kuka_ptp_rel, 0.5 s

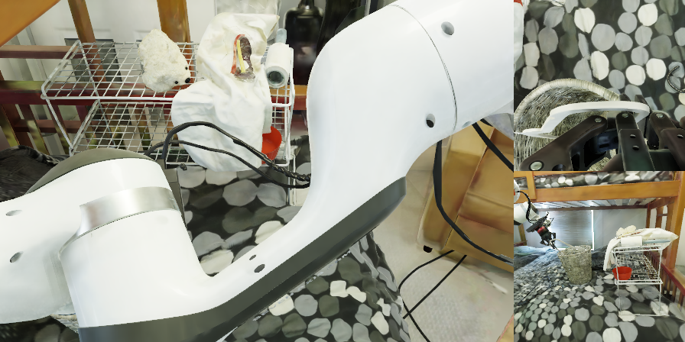R joints 35 32 25 -82 -45 87 13, 489 409 317, 28 -57 -77, -71 42 -57, 10. Camera 126 575 807, 56 -53 -64, -69 -73 0

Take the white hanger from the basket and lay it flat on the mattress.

PTP_REL {A1 0.69, A2 -2.58, A3 -0.34, A4 6.00, A5 3.05, A6 -9.27, A7 -9.54}
GRIP(0.1)
